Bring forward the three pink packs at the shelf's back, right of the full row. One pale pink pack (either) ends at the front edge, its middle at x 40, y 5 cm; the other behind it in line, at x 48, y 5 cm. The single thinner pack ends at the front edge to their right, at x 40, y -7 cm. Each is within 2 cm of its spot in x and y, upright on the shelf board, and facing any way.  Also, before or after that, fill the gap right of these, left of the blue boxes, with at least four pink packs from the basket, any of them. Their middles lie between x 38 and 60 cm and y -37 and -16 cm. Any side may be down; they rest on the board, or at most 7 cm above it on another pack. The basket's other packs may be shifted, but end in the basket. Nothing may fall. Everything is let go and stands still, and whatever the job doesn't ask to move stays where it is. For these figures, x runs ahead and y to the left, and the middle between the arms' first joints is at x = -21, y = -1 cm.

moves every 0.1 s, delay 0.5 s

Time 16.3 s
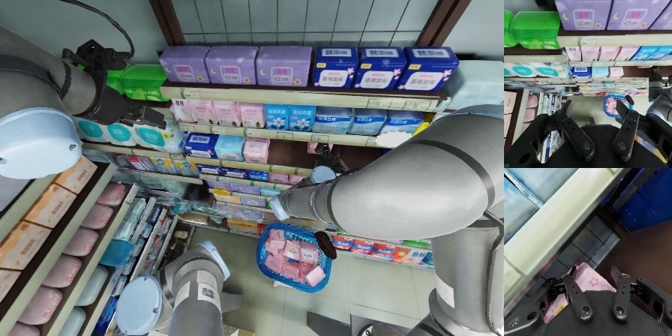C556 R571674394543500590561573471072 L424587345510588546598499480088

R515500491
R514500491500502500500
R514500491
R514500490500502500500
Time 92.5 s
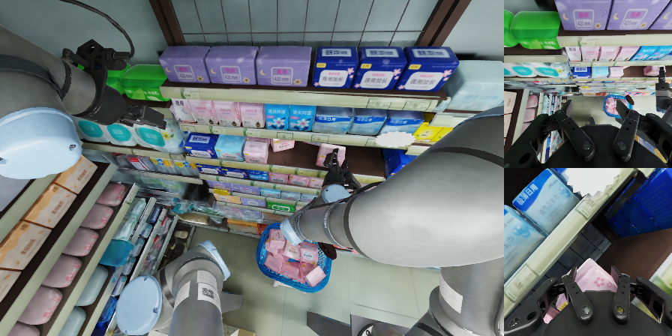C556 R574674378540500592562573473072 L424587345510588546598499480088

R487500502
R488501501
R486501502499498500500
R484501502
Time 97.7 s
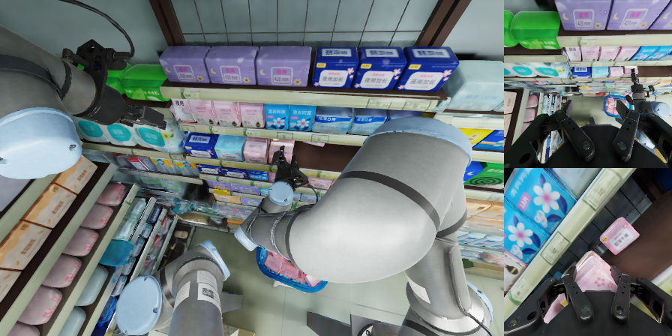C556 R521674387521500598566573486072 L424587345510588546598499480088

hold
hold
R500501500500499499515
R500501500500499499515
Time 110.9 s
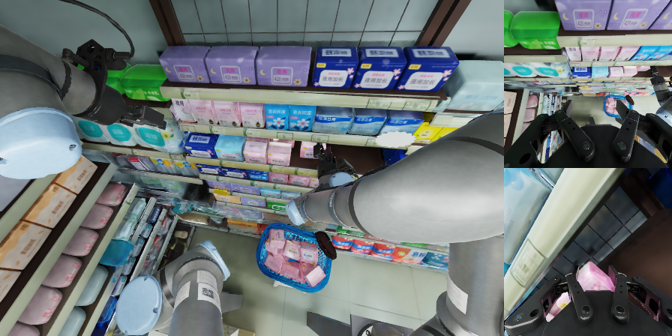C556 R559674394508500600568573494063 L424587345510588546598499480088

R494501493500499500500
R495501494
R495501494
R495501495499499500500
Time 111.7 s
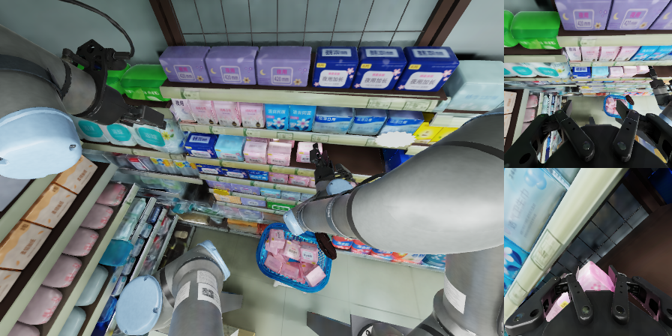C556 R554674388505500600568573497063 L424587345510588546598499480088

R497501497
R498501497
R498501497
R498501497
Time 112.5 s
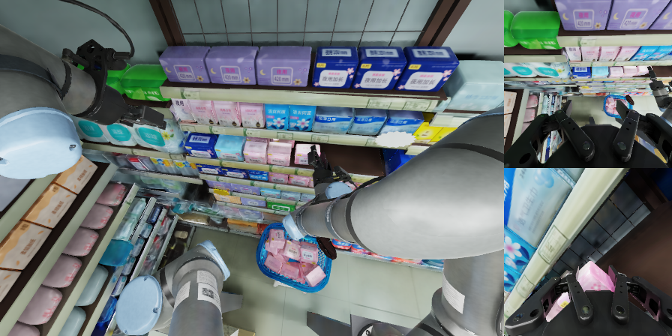C556 R552674386503499600568574498063 L424587345510588546598499480088

R498501497
R498501497
R498501497
R498500498
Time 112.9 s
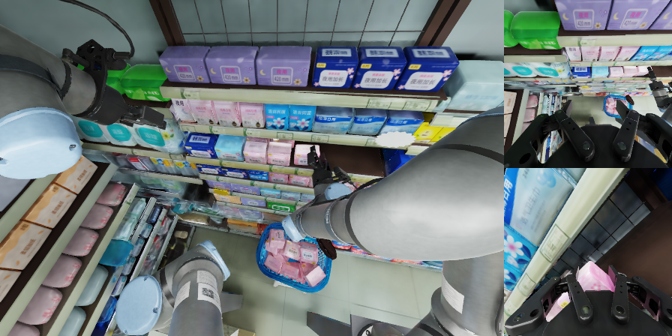C556 R551674385503499600568574498063 L424587345510588546598499480088

hold
hold
hold
hold
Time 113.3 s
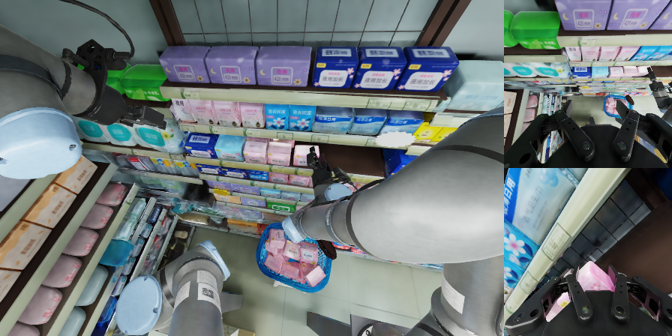C556 R550674384503500600568573498063 L424587345510588546598499480088

R500500499500500500524
R500500499500500500524
R500500499500500500524
R500499500500500500512
hold
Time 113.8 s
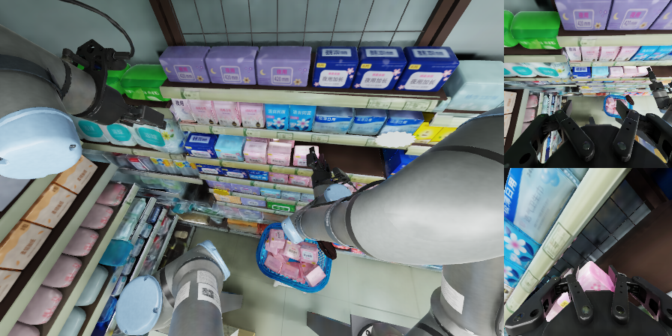C556 R550674384503500600568573498063 L424587345510588546598499480088

hold
hold
hold
hold
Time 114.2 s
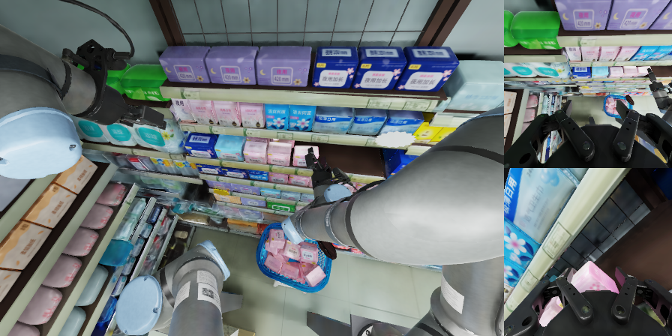C556 R550674384503500600568573498087 L424587345510588546598499480088

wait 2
R500500494
R500500488
R499500484
R499500484
R499500485
R500500486
R500500488
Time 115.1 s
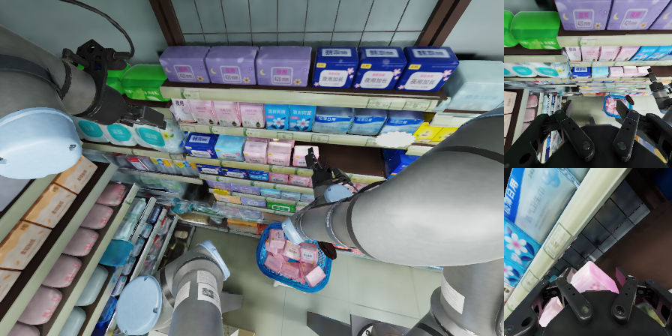C556 R550674383503500600568573498087 L424587345510588546598499480088

R500500489
R500500490
R500500491
R500500492
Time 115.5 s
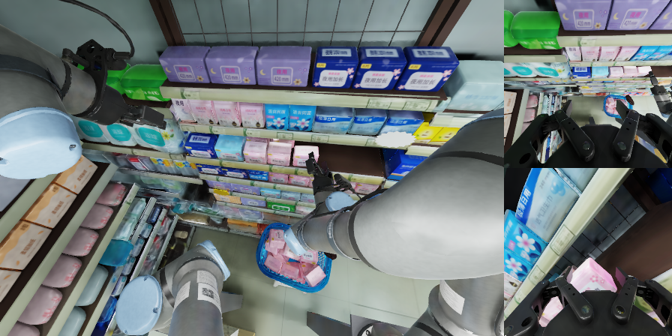C556 R550674377503500600568573498087 L424587345510588546598499480088

R499500493
R499500493
R500501494
R500501495
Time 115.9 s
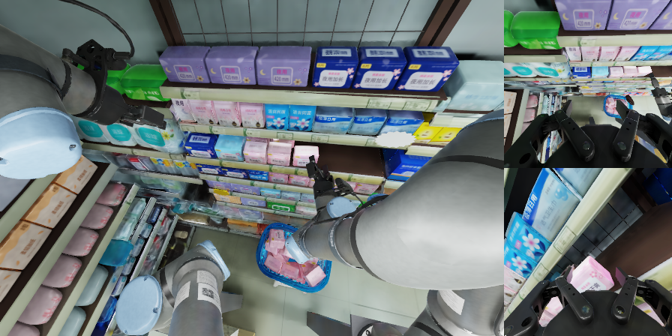C556 R550674373503500600568573498087 L424587345510588546598499480088

R500500495
R499500495
R500500496
R500500497
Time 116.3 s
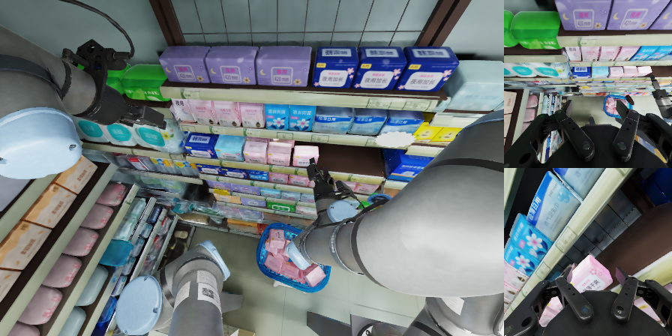C556 R550674370503500600568573498087 L424587345510588546598499480088

R500500497
R500500497
R500501497
R500500497
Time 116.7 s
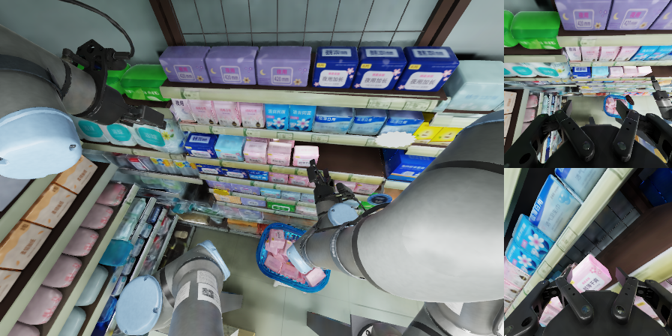C556 R549674369503500600568573498087 L424587345510588546598499480088

R500500497
R500500497
R500500497
R499500497
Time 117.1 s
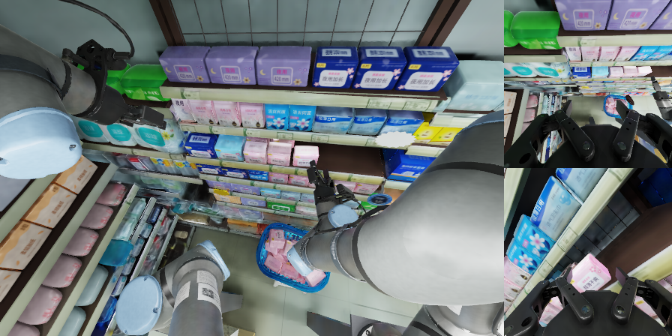C556 R550674367503500600568573498087 L424587345510588546598499480088

R500500497
R500500497
R500500498
hold
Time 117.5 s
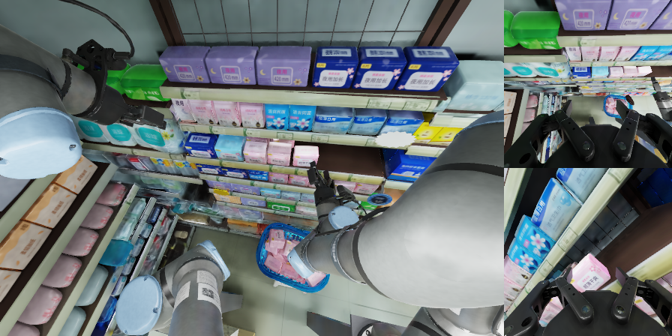C556 R550674366503500600568573498087 L424587345510588546598499480088

hold
hold
hold
R504500500500500499500
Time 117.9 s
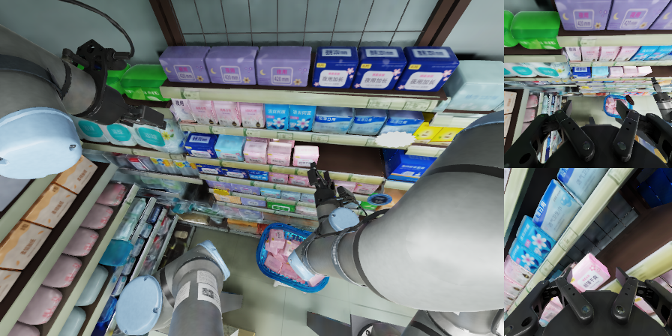C556 R550674365503500600568573498087 L424587345510588546598499480088

R515498502499501496500
R532495504497502491500
R550491504495503486500
R564488501494503483500
R577487495492504481500
R587487487490504479500
R593487476488504479500
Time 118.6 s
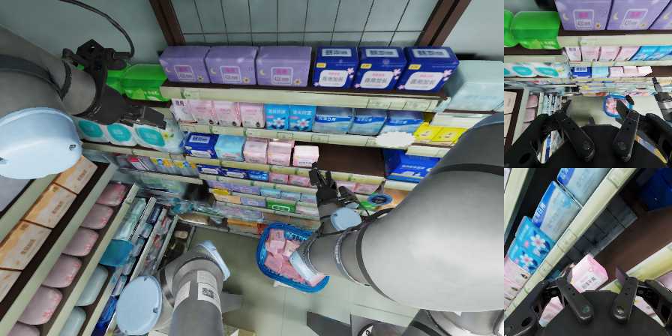C556 R553673366503501600570571497087 L424587345510588546598499480088

R595486465486504480500
R592486452485503481500
R587485442485502483500
R577486433486501485500
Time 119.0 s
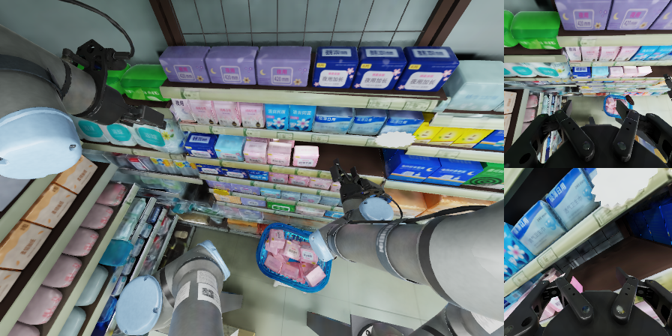C556 R577670365509509599584553488087 L424587345510588546598499480088

R565485428487502488500
R552486426488501490500
R539486429490501492500
R528488436491500494500
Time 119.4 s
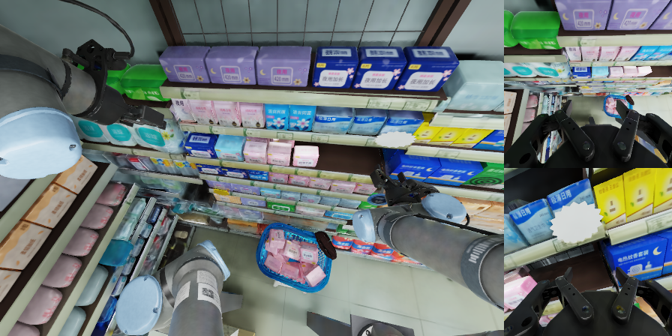C556 R611665351517524596593527476087 L424587345510588546598499480088

R518488447494500496500
R511491460495500497500
R506493476
R502498489
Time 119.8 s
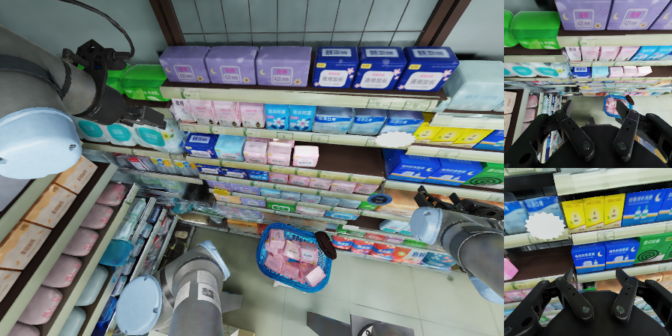C556 R634660324523536590596508472087 L424587345510588546598499480088

R500500497
hold
hold
hold
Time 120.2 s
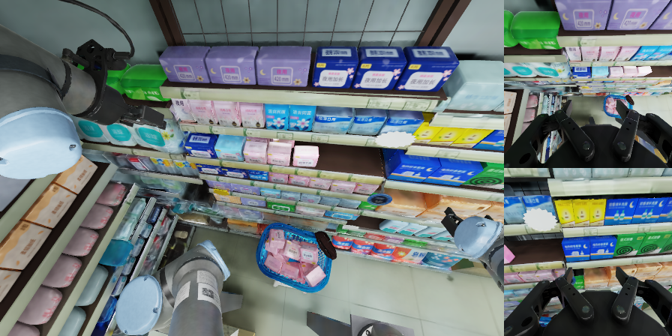C556 R641656306526542587596500471087 L424587345510588546598499480088

hold
L501503502
L505511509498502499500
L511524520497503498500
L519538530495505497500
L530552535493506497500
L544566538491508498500
L560580535490509498500
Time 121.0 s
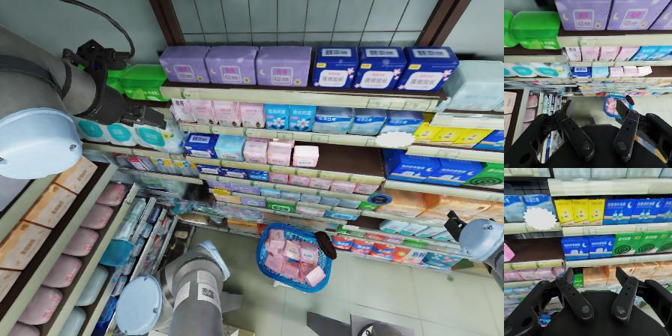C556 R641656304526542587596500471087 L425588346510588546598499480088

L575593528489510499500
L588604514489510500500
L599613497488511502500
L604619476489511504500
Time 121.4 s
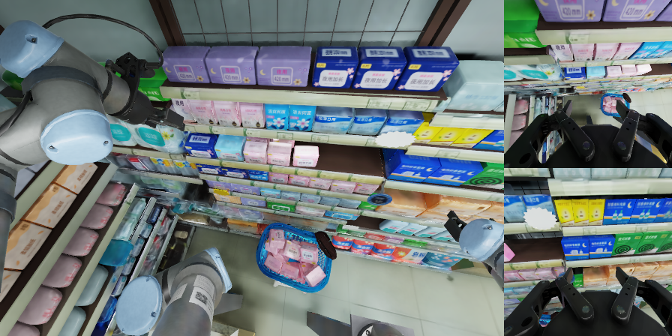C556 R641656304526542587596500471087 L433602356516591539596494473088

L567577478493507503500
L564577463494507504500
L568586445493508505500
L559576449494508504500
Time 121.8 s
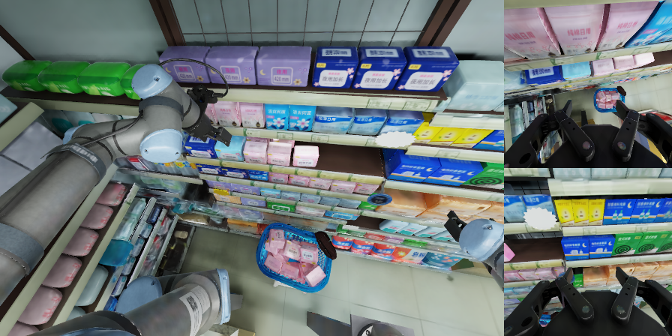C556 R641656304526542587596500471087 L461637365521595524592489463088

L548570441495507505500
L544575427496508506500
L539566433496507506500
L526558434497507505500
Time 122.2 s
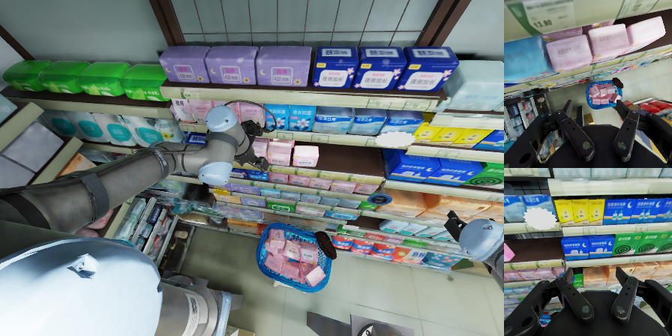C556 R641656304526542587596500471087 L489670355518597513588489454088

L519558426498507506500
L518573401497509507500
L505558415499507507500
L498545430499506505500
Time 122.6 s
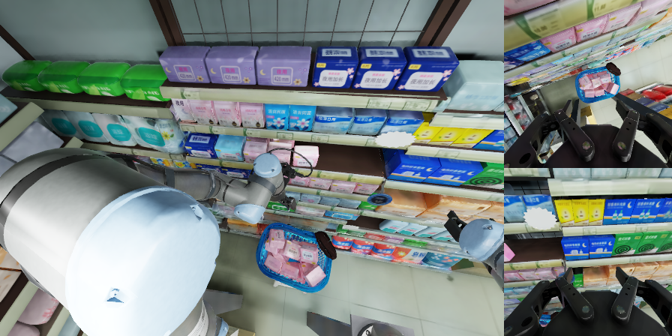C556 R641656304526542587596500471087 L508696334513599505584491447088

L495532448500505504500
L495519469500503503500
L497509487
L499502497
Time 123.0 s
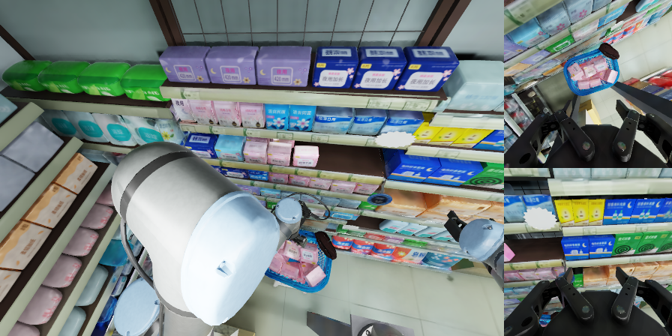C556 R641656304526542587596500471087 L516718306506600501579496439088

hold
hold
hold
hold
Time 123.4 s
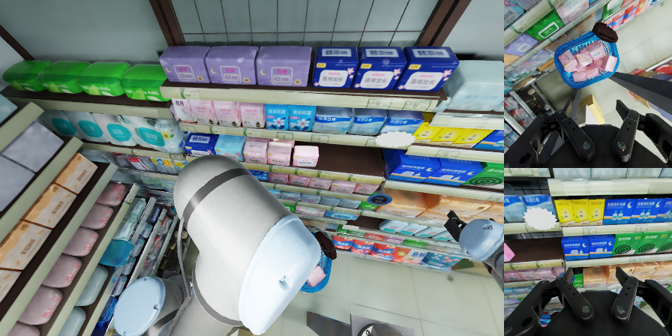C556 R641656304526542587596500471087 L515732284500600500575500434088

L502501501500499499500
L505505504499496499500
L511511508498492499500
L516518512497487499500
L520524515497482499500
L523530518496478498500
L526535521495475498500
L528541523494473498500
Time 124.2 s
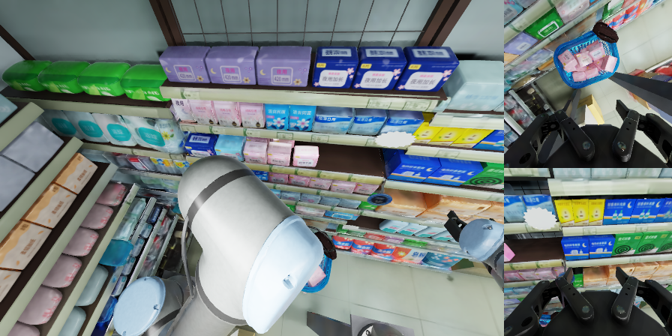C556 R641656304526542587596500471087 L516733285500600500577499436088

L529546524493470499500
L528551524492468499500
L526554524492467499500
L524557524491466500500
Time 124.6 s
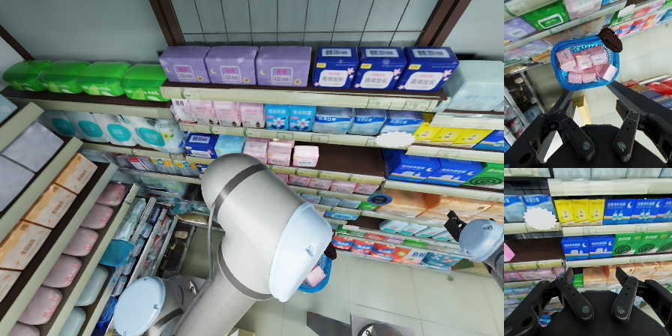C556 R641656304526542587596500471087 L524742291503600496590496456088

L522559523491465501500
L519561522490465501500
L516562519490465501500
L513562517489466501500
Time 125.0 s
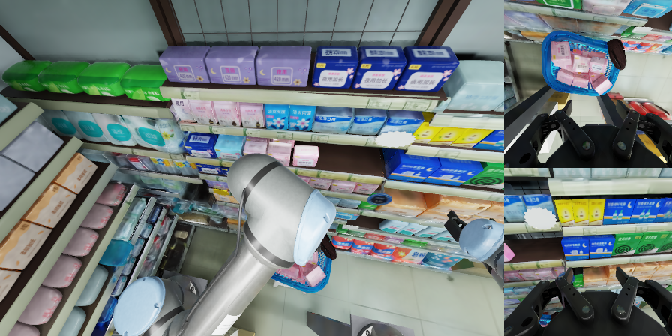C556 R641656304526542587596500471087 L535759300508599489599491493088

L510560514489467502500
L507557512490470502500
L504553509490472502500
L502549506491474502500
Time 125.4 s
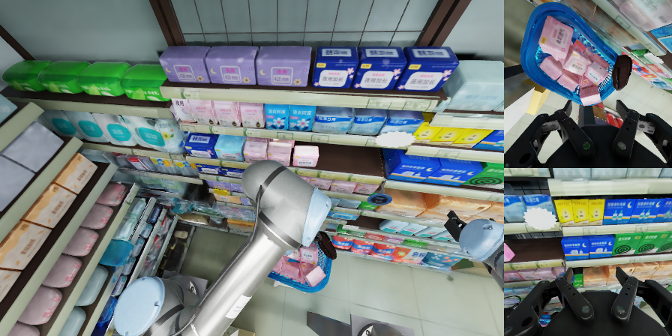C556 R641656304526542587596500471087 L543780308514598483593494537088

L500544504491477502500
L499537502492480502500
L499530502493484502500
L498522500495488502500
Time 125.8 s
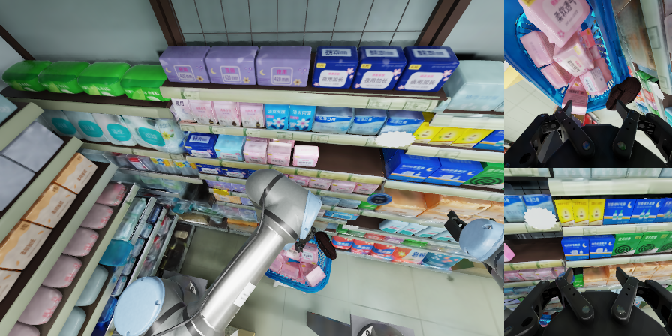C556 R641656304526542587596500471087 L548801314520595477570502571088

L498514500497493501500
L498507499499497500500
L499503500
hold
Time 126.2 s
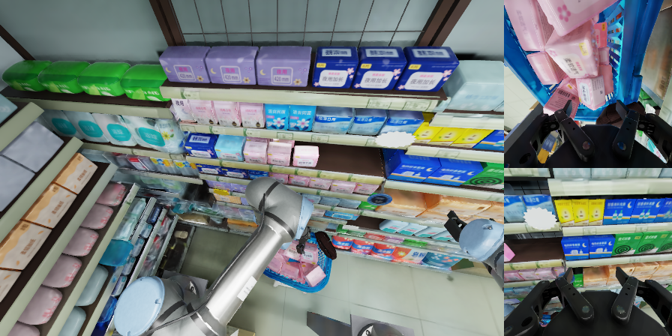C556 R641656304526542587596500471087 L548816315525593474547512587088

hold
hold
hold
hold
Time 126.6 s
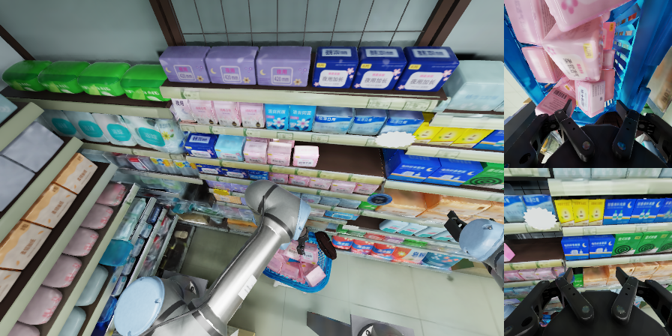C556 R641656304526542587596500471087 L548821316526593473539516591088

hold
L502505498
L504511496501499499500
L505515495
L505515494502499499500
L505514495
L504513495502500499500
L504511496502500499500
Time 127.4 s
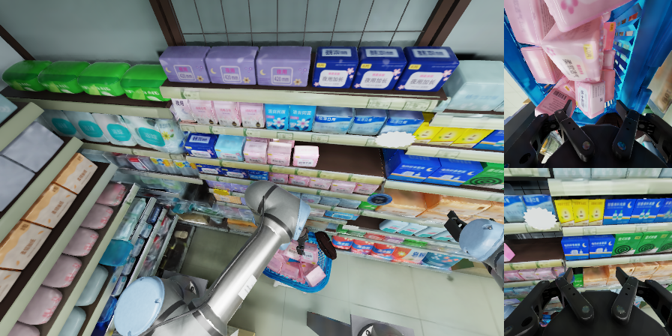C556 R641656304526542587596500471087 L548822315526593473539515591088

L503510496
L503510497
L503509497
L503508497
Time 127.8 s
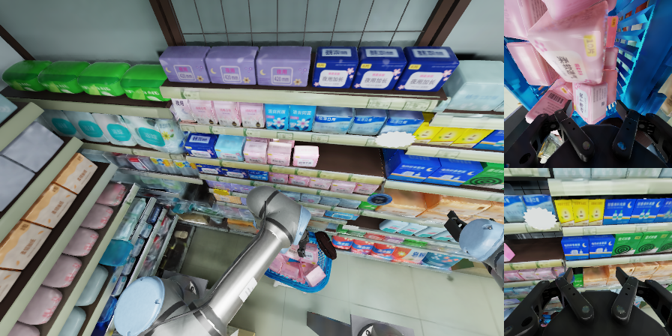C556 R641656304526542587596500471087 L550827314528593475538513592088

L502507497
L501507497
L501506497
L502505497
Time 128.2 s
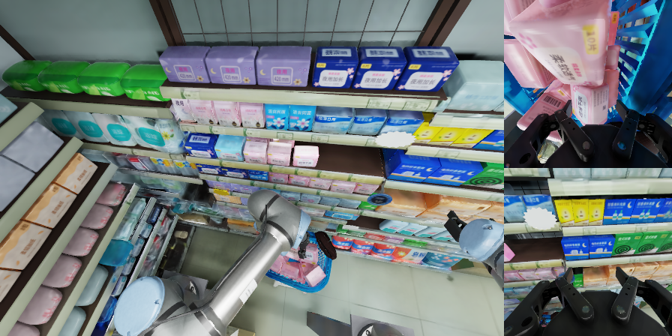C556 R641656304526542587596500471087 L551831313529593477538511592088

L502505498
L501505498
L501504498
L501503498
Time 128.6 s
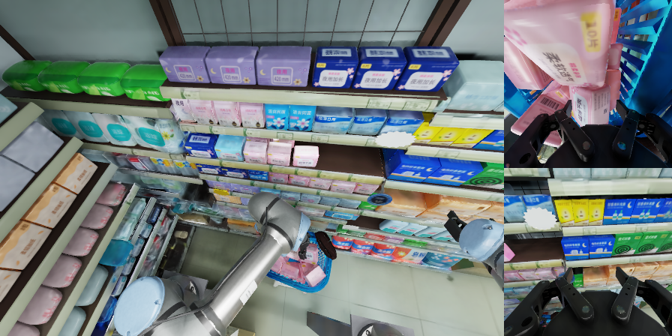C556 R641656304526542587596500471087 L552834312529593477538511592088

L501503498
L500503498
L500503498
L501503498
